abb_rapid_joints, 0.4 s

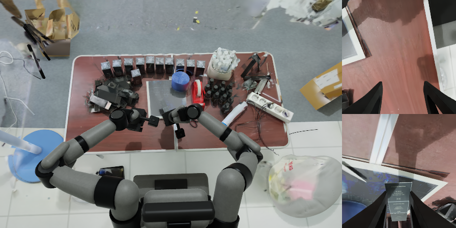R joints -31 30 -48 -105 -86 -55 -54, 438 6 70, 31 20 -93, -38 92 7, 27. L joints -54 63 -66 -122 -2 29 -66, 370 146 144, -8 -20 -98, -97 24 3, 49. Camera 26 29 1272, 34 -2 -94, -2 -100 2
T_ROB_R: MoveAbsJ [-31.2,30.3,-47.8,-105.3,-86.2,-55.0,-54.4], vmax, fine, tool0;
T_ROB_R: g_MoveTo 26.7;
T_ROB_L: MoveAbsJ [-54.2,63.3,-66.3,-121.6,-2.2,28.9,-65.5], vmax, fine, tool0;
T_ROB_L: g_MoveTo 48.6;

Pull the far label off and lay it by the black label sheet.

T_ROB_R: MoveAbsJ [-32.1,33.9,-48.4,-108.8,-99.9,-62.5,-38.0], vmax, fine, tool0;
T_ROB_R: g_MoveTo 15.8;
T_ROB_L: MoveAbsJ [-49.7,53.0,-57.2,-106.2,-1.3,11.5,-73.1], vmax, fine, tool0;
T_ROB_L: g_MoveTo 49.5;
